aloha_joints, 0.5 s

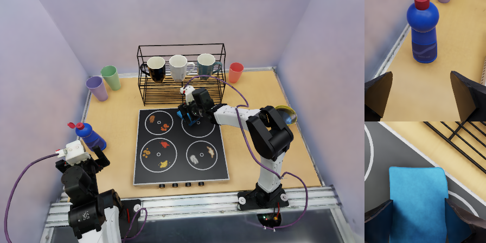R joints 32 111 69 2 -4 -3, 417 -26 63, 60 48 -65, 61 -79 -2, 65. L joints 16 3 29 -40 -5 -1, 166 371 202, 90 37 -23, 38 -93 1, 84. Camera -129 27 879, 52 -2 -85, -7 -100 -2
[0.287, 0.045, 0.501, -0.696, -0.092, -0.019, 0.99, 0.554, 1.936, 1.207, 0.039, -0.078, -0.052, 0.77]

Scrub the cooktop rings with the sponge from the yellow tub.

[0.287, 0.045, 0.501, -0.696, -0.092, -0.019, 1.00, 0.559, 1.966, 1.192, 0.010, -0.107, -0.046, 0.29]
